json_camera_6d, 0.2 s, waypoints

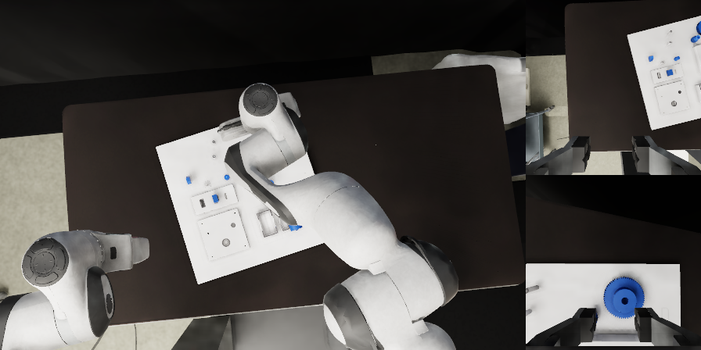R -9 -125 1224, -1 8 100, 95 -32 4, 34. L -324 154 983, -2 9 100, 100 -7 2, 37. Camera 1285, 0 -10 -99
{"right": {"position": [-0.009, -0.125, 1.224], "rotation": [-0.317, -0.945, 0.075, 0.948, -0.315, 0.037], "gripper": 0.034}, "left": {"position": [-0.324, 0.154, 0.983], "rotation": [-0.070, -0.993, 0.091, 0.997, -0.068, 0.025], "gripper": 0.037}}

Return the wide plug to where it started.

{"right": {"position": [-0.053, -0.043, 1.207], "rotation": [-0.310, -0.945, 0.102, 0.951, -0.308, 0.034], "gripper": 0.037}, "left": {"position": [-0.324, 0.154, 0.983], "rotation": [-0.070, -0.993, 0.091, 0.997, -0.068, 0.025], "gripper": 0.036}}
